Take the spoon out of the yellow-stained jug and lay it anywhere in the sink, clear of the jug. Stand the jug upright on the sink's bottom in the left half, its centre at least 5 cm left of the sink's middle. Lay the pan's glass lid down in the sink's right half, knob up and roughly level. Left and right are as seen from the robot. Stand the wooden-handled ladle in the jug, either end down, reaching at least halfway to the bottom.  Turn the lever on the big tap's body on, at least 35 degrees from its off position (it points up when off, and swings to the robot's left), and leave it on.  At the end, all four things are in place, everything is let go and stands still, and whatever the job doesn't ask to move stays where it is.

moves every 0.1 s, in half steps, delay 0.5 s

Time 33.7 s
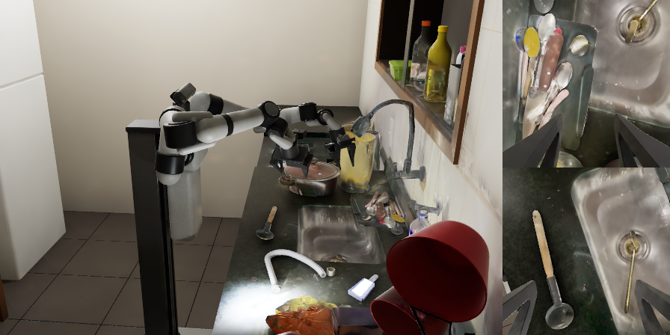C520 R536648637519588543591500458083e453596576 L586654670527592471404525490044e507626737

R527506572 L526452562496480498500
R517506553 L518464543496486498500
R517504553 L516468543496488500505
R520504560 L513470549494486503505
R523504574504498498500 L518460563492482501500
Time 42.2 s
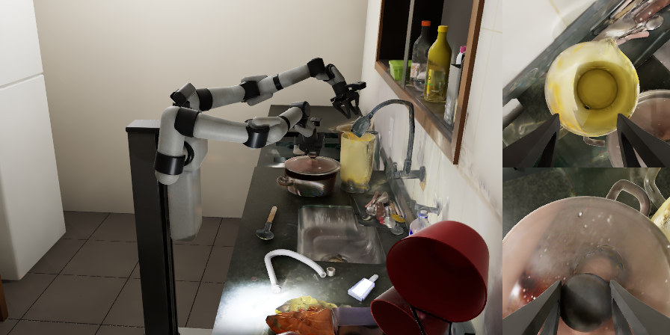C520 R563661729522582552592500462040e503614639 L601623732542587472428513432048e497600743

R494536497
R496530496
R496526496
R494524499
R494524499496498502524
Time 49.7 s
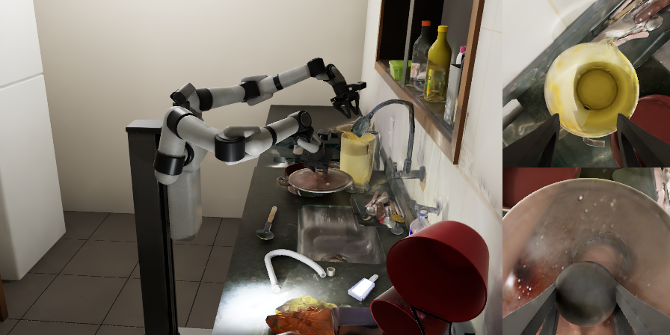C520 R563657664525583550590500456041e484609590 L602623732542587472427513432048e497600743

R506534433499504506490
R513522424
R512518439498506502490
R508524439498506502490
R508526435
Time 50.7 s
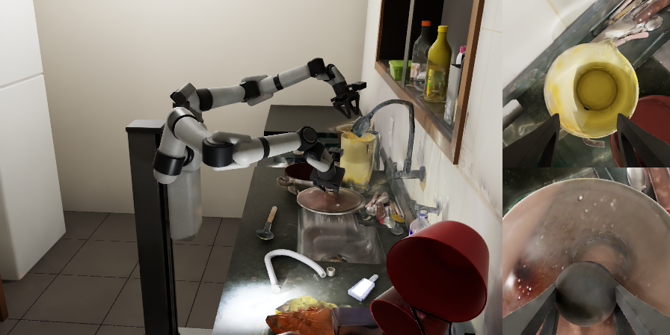C520 R568664637525584548588501453041e476610582 L602623731541587472427513433048e497600742

R505564447498506504490
R503574466
R502576478
R501582484
R501586492
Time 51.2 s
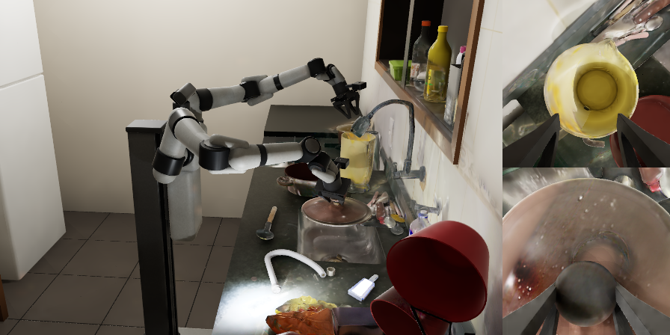C520 R571670623525584547587501451041e475612579 L602623731541587472427513433048e497600742

R499594494
R494568499
R494568499
R497576494
R494588501
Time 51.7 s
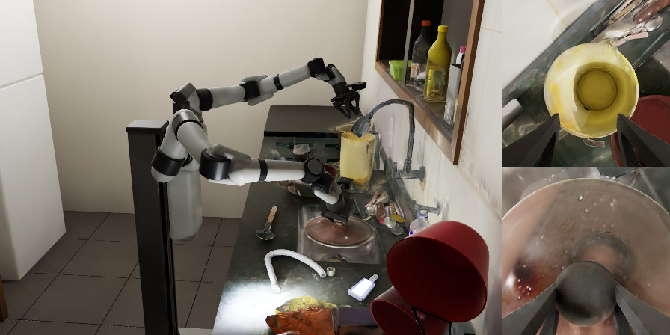C520 R573684616526584547586501450041e475618578 L602623731541587472427513433048e497600742

R492590499
R494588497
R496570500
R494558503
R498532502
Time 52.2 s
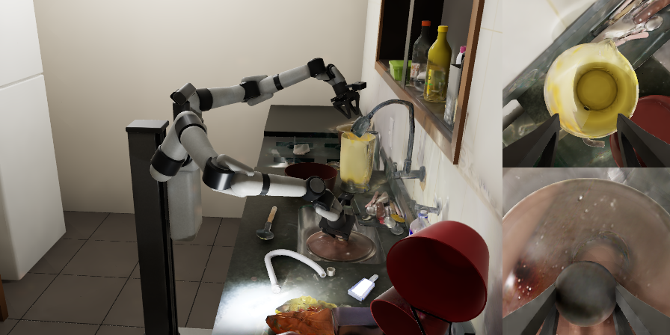C520 R574698614527584547586501450041e478626579 L602623731541587472427513433048e497600742

R500516504
R500510500498500500531
R500508500498500500531
R498508502498500500528
R494512503498500500508e496514496
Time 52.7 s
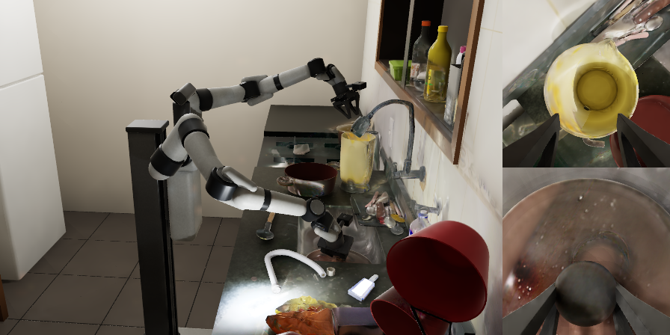C520 R573713613525585547586503449041e480633580 L602623731541587472427513433048e497600742

R494516499e496514496
R492514499
R491514495
R491490491
R489468487
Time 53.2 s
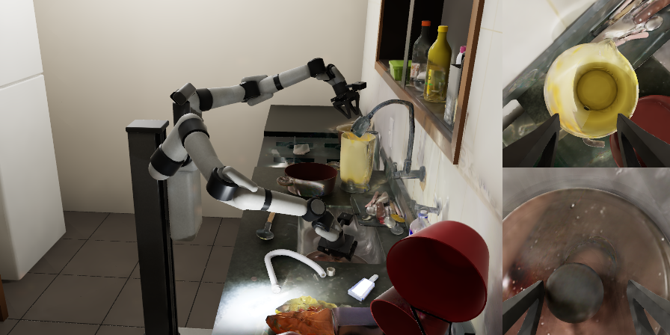C520 R574712613526585547586501450070e480634581 L602623731541587472427513433048e497600742

R489452485
R491444491
R490470497
R490496499
R490508505
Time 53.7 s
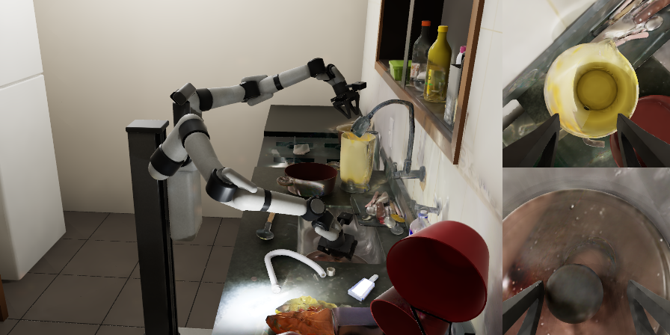C520 R574711613526585546586501449070e480634580 L602623731541587472427513433048e497600742

R488510505
R488510505
R488510505
R490510505
R494508503
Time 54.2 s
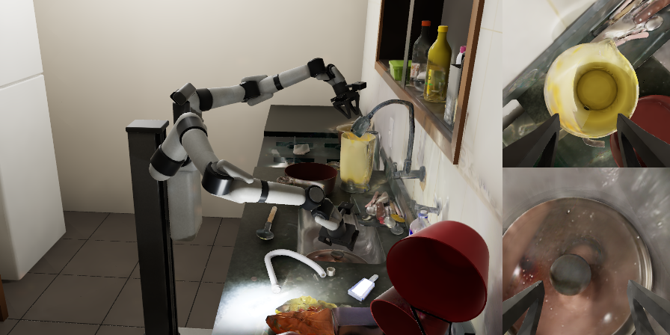C520 R574702610529585545586499449070e477628578 L602623731541587472427513433048e497600742

R496506500
R498506500
R498504500
hold
hold
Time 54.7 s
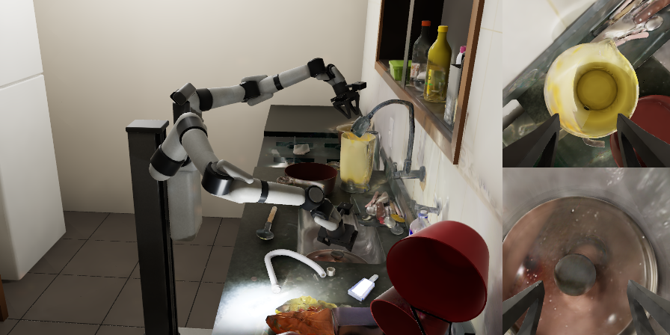C520 R573702611527585546586500449070e477628578 L602623731541587472427513433048e497600742

hold
R498474496
R495444490
R496422482
R505436484
R503440486 L482518484499502508500
R499434488 L465534465497502516500
R501418484 L455544450494502521500
R507434487 L469526471495500512500
R505438488 L480534482497500510500
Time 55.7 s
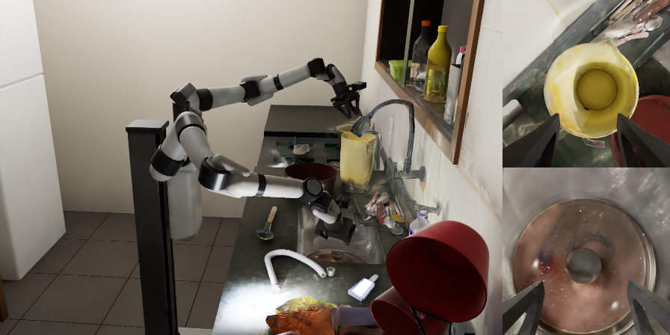C520 R571694609525585546586502450070e475624577 L602623731541587472427513433048e497600743

R503428488499500492500 L484552481497500510500
R505420484499500488500 L484562477497500512500
R506410481496500480500 L498564482499498506500
R504408480494500476500 L513560485
R509426483496500478500 L511546485
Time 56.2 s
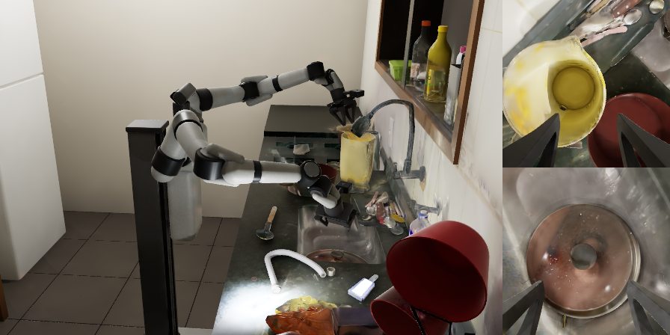C520 R569682607524585546586502450070e471616576 L595629723532590470425505434048e496601744

R510428479493500470500 L509540483
R506424481490498461500 L510538479
R500420478490498457500 L509524483498502500460
R499420470488498457500 L501516490498502502460
R502450478492500473500 L500504498500500500465
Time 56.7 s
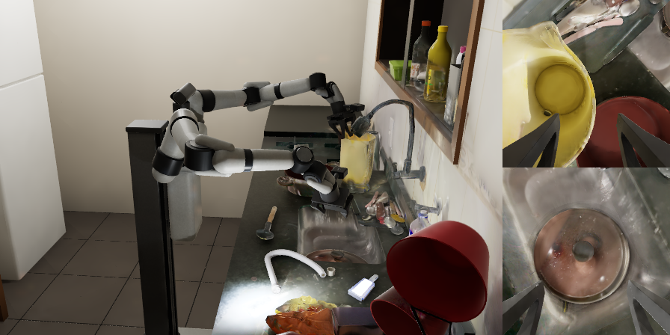C520 R567667604530584544587495451070e464609574 L595643720528591469426500433048e498606745

R503480488497502488500 L500500500500500500486
R504496498 L500500498500500500493
R504496502 L500500498498500500493
R504496500 L500500498498500500493
R506496499
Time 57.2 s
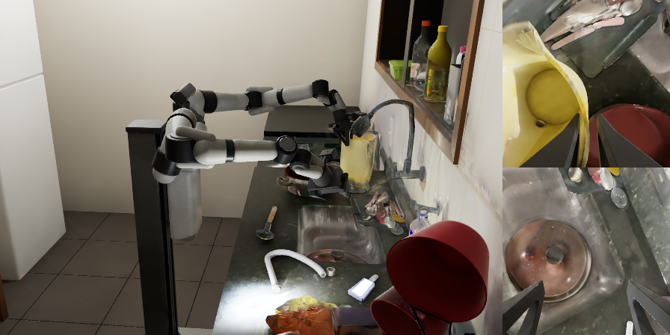C520 R566652600552575540583468454070e453603572 L596649717527591469425500433011e500610744

R504498500
hold
hold
hold
L502482500
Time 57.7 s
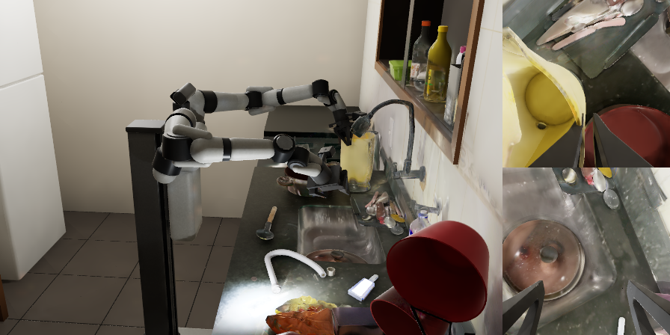C520 R566650599554574539581465454070e451603572 L596648717527591469425500433008e500610744

L506460499
L510436497
L512426495504502496493
L512424495505502493493
L510448495505502493493
L510460497503502494493
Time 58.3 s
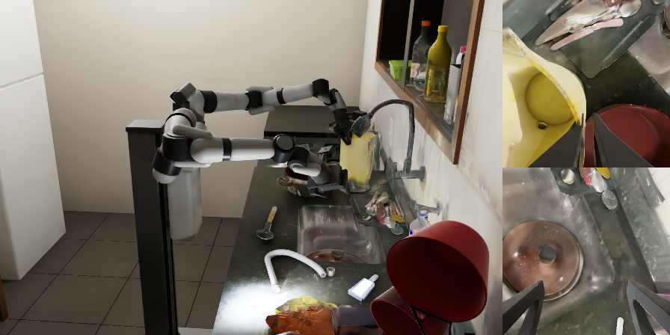C520 R567650599555574539581464454070e451603572 L596647717526591468426497433007e500609743

L508464499
L508458503504500496493
L508456499505500493493e495470468
L508462495503502494493
L508466495503502494493
